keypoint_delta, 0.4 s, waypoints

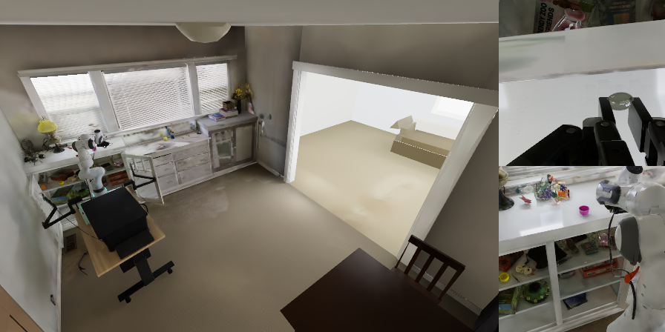R -1990 1407 2853, -22 88 43, -89 0 -46, 18. Camera 1842, 0 51 86, 100 0 0

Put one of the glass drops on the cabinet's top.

R500527551474492502506492517
